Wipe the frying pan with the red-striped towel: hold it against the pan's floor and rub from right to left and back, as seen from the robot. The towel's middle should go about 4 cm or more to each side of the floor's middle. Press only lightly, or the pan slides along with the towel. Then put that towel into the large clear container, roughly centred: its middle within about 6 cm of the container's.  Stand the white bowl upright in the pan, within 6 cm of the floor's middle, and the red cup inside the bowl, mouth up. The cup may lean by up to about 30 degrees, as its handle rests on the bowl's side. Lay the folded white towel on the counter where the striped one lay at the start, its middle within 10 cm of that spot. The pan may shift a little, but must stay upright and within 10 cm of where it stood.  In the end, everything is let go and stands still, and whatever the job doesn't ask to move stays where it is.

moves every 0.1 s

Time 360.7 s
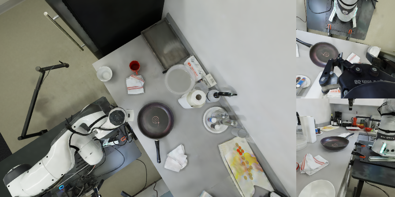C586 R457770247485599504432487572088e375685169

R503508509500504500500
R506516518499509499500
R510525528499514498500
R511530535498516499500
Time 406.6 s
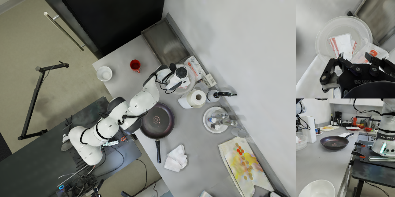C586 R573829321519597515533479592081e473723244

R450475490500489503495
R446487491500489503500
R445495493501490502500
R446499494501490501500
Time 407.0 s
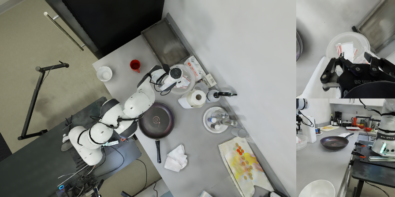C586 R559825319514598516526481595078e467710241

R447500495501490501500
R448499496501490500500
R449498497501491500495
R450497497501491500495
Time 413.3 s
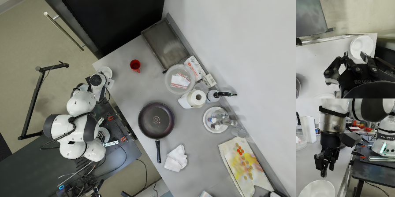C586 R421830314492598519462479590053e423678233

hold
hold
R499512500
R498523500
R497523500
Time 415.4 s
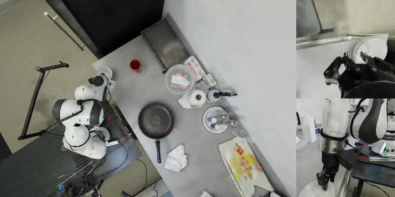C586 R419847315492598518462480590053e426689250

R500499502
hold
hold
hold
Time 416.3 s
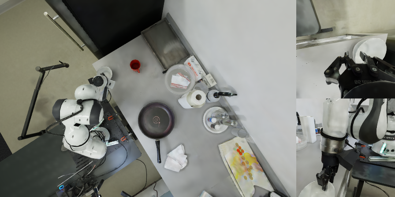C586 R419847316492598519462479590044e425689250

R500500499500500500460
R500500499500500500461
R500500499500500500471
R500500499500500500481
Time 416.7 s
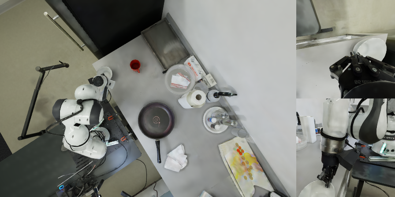C586 R419847316492598519462479590007e425689250

R500500499500500500491
R499501497499500500495
R499501497499500500495
R499501497499500500495
R499501497
R499501497
R499501497
R499501497
R499491497
R499481497
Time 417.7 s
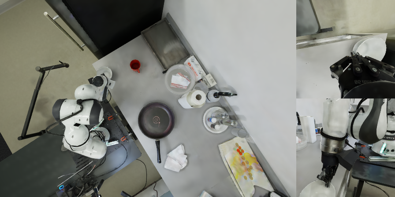C586 R419847316492598519462479590005e425689249

R501465496
R502450498
R508436499
R515429499
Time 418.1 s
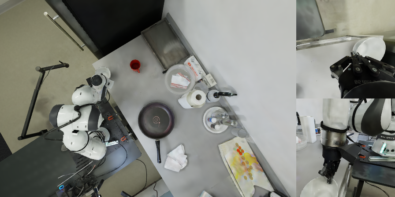C586 R417839314491598517462481590005e425684242

R519434496
R520442493503499498495
R516458494502499498495
R511471497502498498495
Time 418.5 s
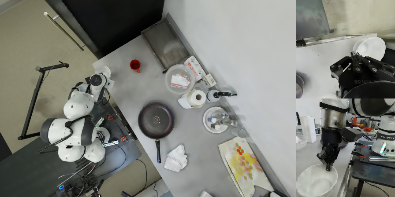C586 R421826311491598517463481591005e421676229

R508481501502498498495
R506485505
R506487507
R506486508
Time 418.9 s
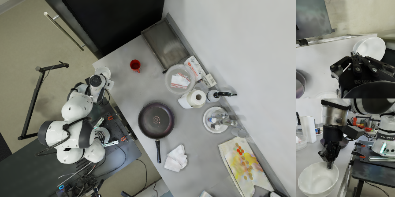C586 R422825310492598517462481591005e420675226

R505487508
R504490506
R501494505
R500498504
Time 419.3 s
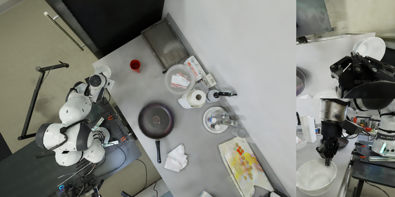C586 R423822312493598519461480590005e419674224

R499500503
R499502502
R499502501
R499502501
R499502501
R499502501
R500502501
R500502501
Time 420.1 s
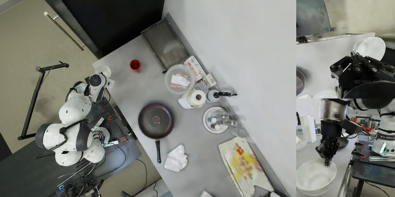C586 R423821312493598519461480590005e418674224

R500502501
hold
hold
hold
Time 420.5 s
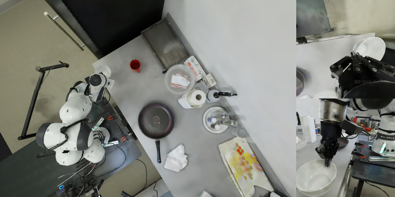C586 R422822312492598519461480590005e419675225

hold
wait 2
R510500491
R520500483
R529500473
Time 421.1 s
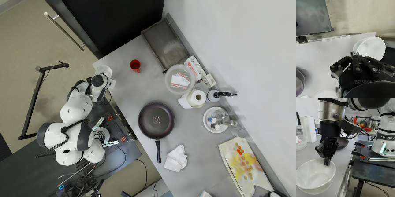C586 R426822311491598519462479590005e419674224

R534499466
R536497461
R535495459
R534494458
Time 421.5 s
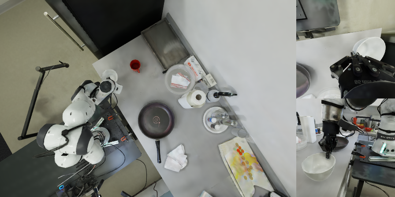C586 R437824302490598520462478590005e420674221

R534493458
R535493458
R536493458
R535494458
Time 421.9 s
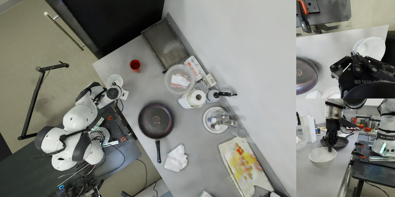C586 R448823292491598520462479590005e418672217

R535494459
R534494459
R533494460
R533495460
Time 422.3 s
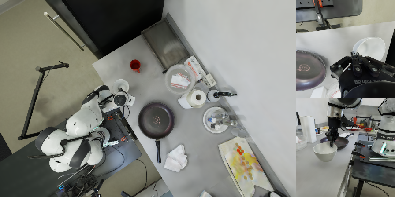C586 R459823282492598519461479590005e419672214

R532495460
R532495460
R531495460
R531495460
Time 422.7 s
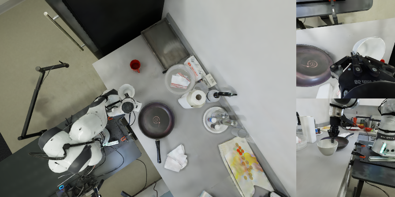C586 R470823272492598520462479590005e421672211

R531495460
R531495461
R532495462
R533495464
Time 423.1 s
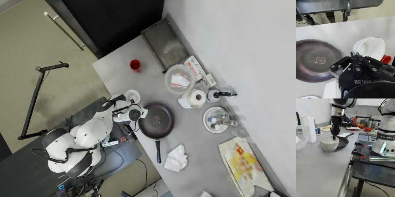C586 R481823261493598520462479590005e423672209

R534495465
R534496465
R534498465
R534500466
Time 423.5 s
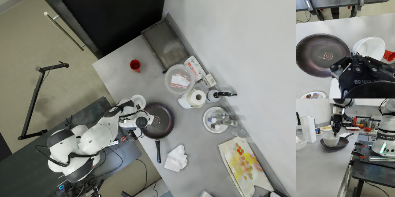C586 R492821251494598520462479590005e425672207

R534501466
R534502466
R534503466
R534503466
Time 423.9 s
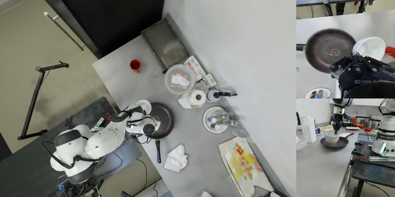C586 R502821241494598520462479590005e430673205

R534503466
R535503466498499502495
R535503466498499502495
R535504466499499503495
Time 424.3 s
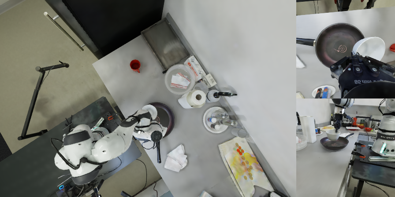C586 R513821231494598520462479590005e436674204

R535505466499499503495
R534511467498499502495
R533517468498498502495
R525529475498498502495
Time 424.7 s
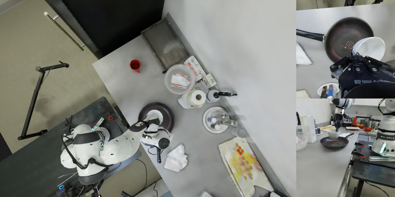C586 R524823221495598521462479590005e444677204

R517538481498498503495
R510533489499499503495
R506533495
R505530499
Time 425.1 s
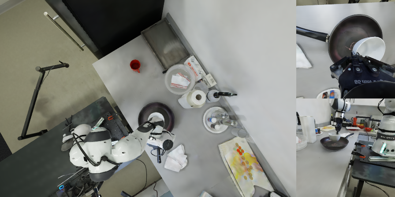C586 R527833217491598520462478590005e453682204

R503528501
R502524502
R502520501
R502517501
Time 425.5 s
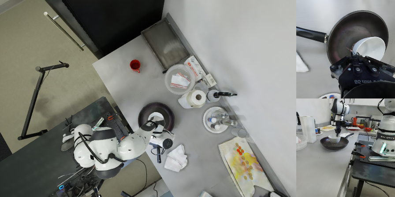C586 R527839218491598520462478590005e459686205

R502514500
R502513500
R501512500
R501512501
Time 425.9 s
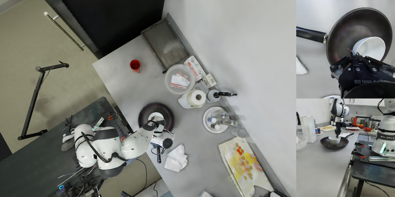C586 R527843217491598520462478590005e461688206

R500512501
R500509501
R500506501
R501503500
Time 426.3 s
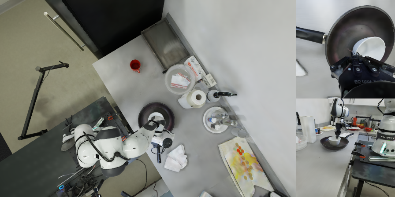C586 R527845218491598520462478590005e463689206

R501502500
hold
R499501500499500499535
R498501500499500500535
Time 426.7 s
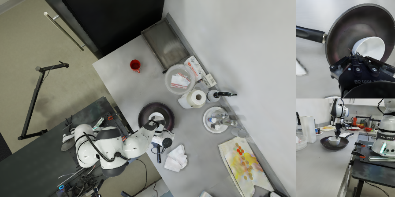C586 R528845218492598519462479590013e463689206

R498500500500500500532
R497501500500500500523
R497501499500500500513
R497501499
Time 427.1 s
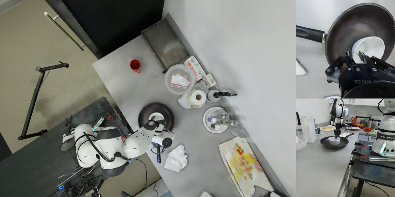C586 R528845218492598520462479590040e463689206

R497501499
R497501499
R498500499
hold
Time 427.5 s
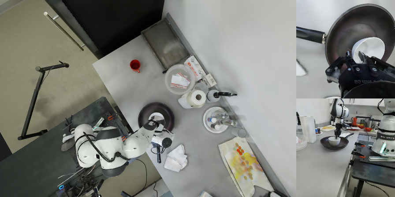C586 R527846218492598519462479590040e463689206

hold
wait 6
R501486498499502500500
R502472495499505500500
R501454496498508501500
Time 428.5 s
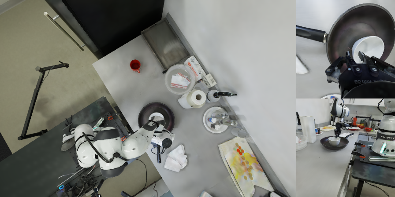C586 R529843217494598520463480591040e461688205

R497441497497511502500
R488446511496512503500
R479456524496512503500
R472474535496511503500
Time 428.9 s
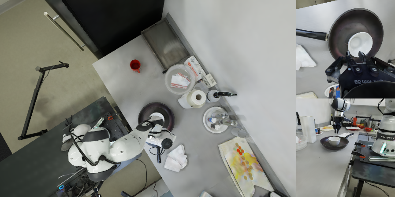C586 R529828221497598519473481594040e450680205

R469488539496510504500
R470496539496510503500
R474499538495510502500
R477500537495509501500
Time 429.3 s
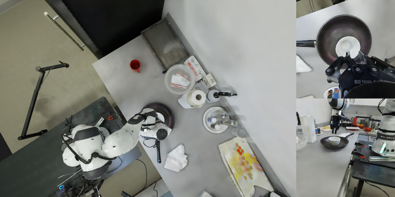C586 R521826234496598517482482597040e444678208

R479500538495509501500
R479499539496509500500
R480499539496509500500
R480499539496509500500
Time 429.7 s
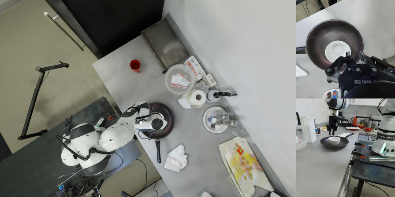C586 R515826247497599515489484598040e442677212

R480499539496510500500
R480499539496510500500
R480500540496510500500
R480500540496509500500
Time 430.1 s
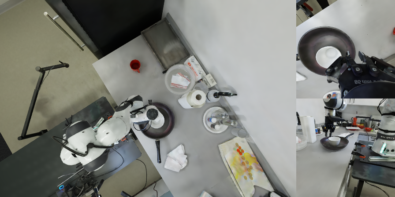C586 R508826259497599514497486599040e440677215

R480500540496509500500
R481501540496509500500
R482502540496509500500
R483502541496510500500
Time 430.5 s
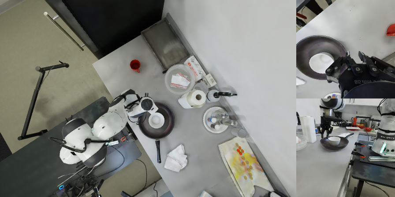C586 R501826271498599512505488599040e437677218

R485503543496510500500
R486504544496510500500
R487506545496509500500
R487507545495509500500
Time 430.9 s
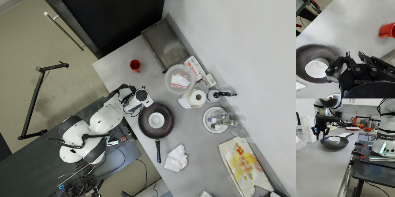C586 R495824284499599511513489599040e436677222

R487508545495509501500
R486508545495510501500
R486508544494510501500
R486508543494510501500
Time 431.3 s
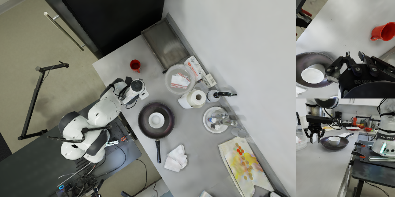C586 R489825298500599510521490597040e435679228

R486508543493509501500
R487508542493509501500
R488508542493509501500
R488508542493510501500
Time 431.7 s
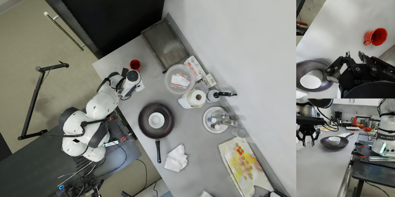C586 R483825311500600509528492596040e434682234

R489509542493510500500
R489509542493510500500
R489509541493509499500
R495509530493507499500
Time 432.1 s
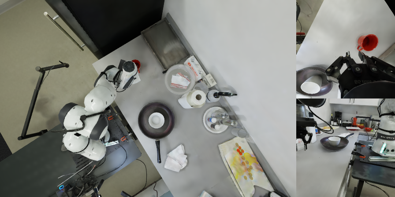C586 R477825323499600507535494593040e433685240

R497509526493507499500
R499509523493507499500
R499508521493506499500
R499508519493505499500
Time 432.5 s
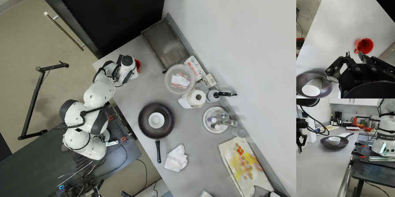C586 R474825331498600506540495592040e433687244

R500508516494505498500
R501508513494504498500
R502508510494504498500
R502507509494504498500
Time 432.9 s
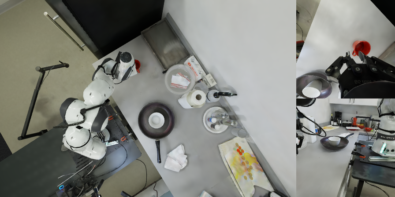C586 R472825335498600505542496591040e432689247

R502507509494504498500
R502507508494504498500
R502507508494503498500
R503507505494503498500
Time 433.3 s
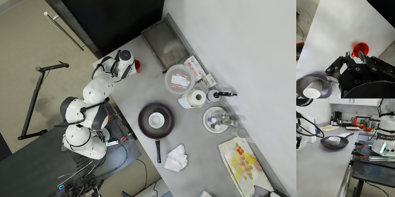C586 R471825338498600505544496590040e432690248

R505507502494502498500
R506507500494502498500
R506507499494502498500
R506506499494502498500
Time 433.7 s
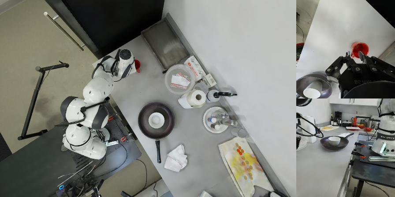C586 R471826338498600504544497590040e432691249

R505506499495502498500
R504506501496502498500
R502505501497501498500
R501503501
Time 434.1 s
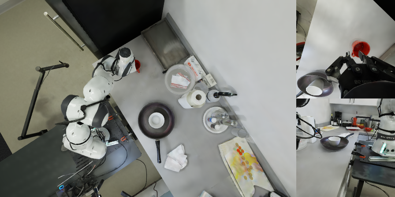C586 R472827338500600500545500589040e432692251

hold
hold
R501498499
R500498498
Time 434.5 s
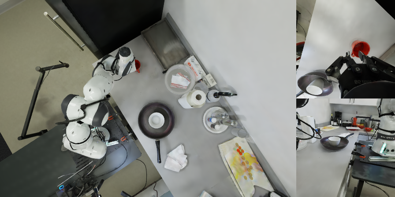C586 R473827338501600499545500589040e432693252

R499498498
R499498498
R499498498
R499498498
R499498498
R500511499
R500523501
R500523501
R501529503
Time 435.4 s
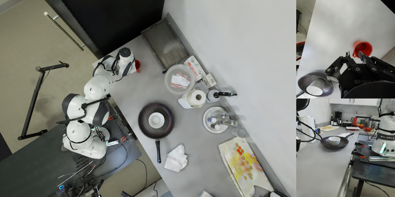C586 R472831337500600498545502589040e432694253

R503530506
R504530509
R504528510503500500500
R504522511503500500500
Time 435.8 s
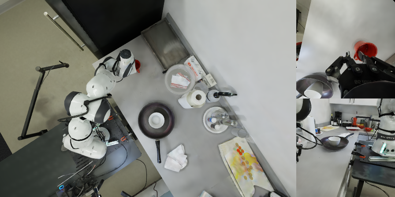C586 R472837336500600497545503589040e433697255

R504518511503500500500
R504516511503500500500
R504515510504500500500
R503516510504500500500
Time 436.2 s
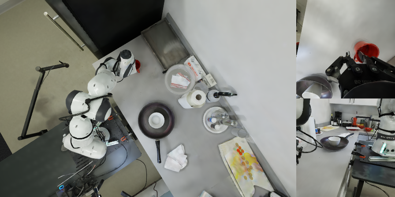C586 R472840337500600497545502589040e434699257

R503517509503500500500
R503517509503500501500
R503514509503500501500
R503511510503500500500
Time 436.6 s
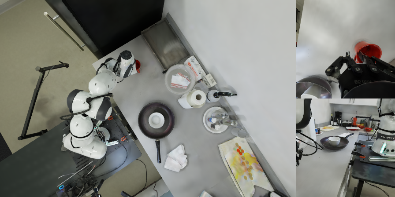C586 R473843336500600497545503589040e434700258

R502508510504500500500
R502507510504500500500
R502506509503500501500
R501506508503500501500
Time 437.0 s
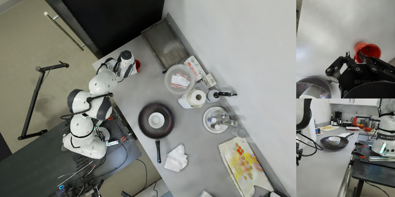C586 R473843337501600498545502589040e434701259

R501506507
R500505505
R500503503
R500501502
